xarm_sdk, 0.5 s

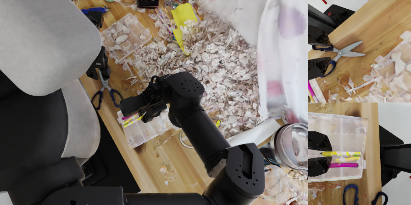R 206 -40 19, -34 2 -94, 5 100 0, 10. L 145 151 77, -8 -13 -99, 82 -57 0, 21. Camera 151 -223 943, 13 22 -97, 86 -51 0
right.set_servo_cartesian([206.3, -39.9, 19.0, 179.7, -20.0, 177.1])
right.set_gripper_position(94)
left.set_servo_cartesian([144.8, 151.3, 77.0, 179.8, 8.8, 55.0])
left.set_gripper_position(197)

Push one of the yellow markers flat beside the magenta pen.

right.set_servo_cartesian([207.6, -30.5, 20.2, 179.7, -19.9, 177.0])
right.set_gripper_position(0)
left.set_servo_cartesian([144.9, 151.4, 77.0, 179.8, 8.8, 55.0])
left.set_gripper_position(199)
